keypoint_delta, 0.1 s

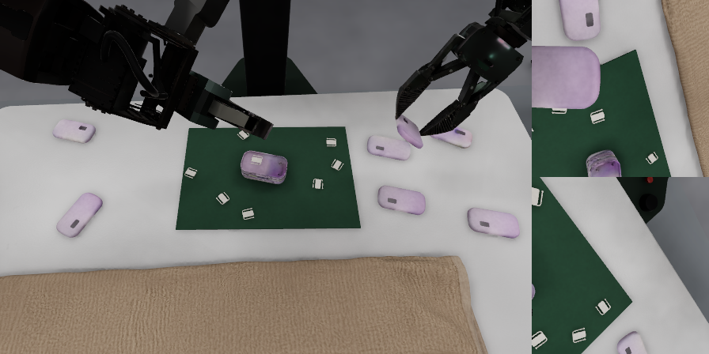R -22 423 330, 51 79 33, 73 -20 -66, 61. L 244 435 334, -51 81 -29, -82 -36 44, 46. Camera 559, 0 88 47, 100 1 0

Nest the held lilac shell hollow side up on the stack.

R481499504529481513520479492 L484501515488481498461478496
